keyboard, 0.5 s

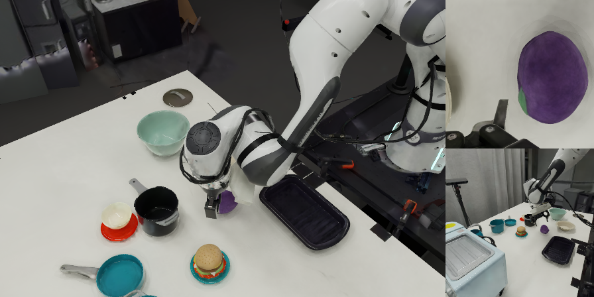R -15 831 658, 7 94 34, -17 34 -92, 88. Camera 910, 0 70 71, 100 0 0

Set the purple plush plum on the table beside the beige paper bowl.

> a1 r12 s4 x1
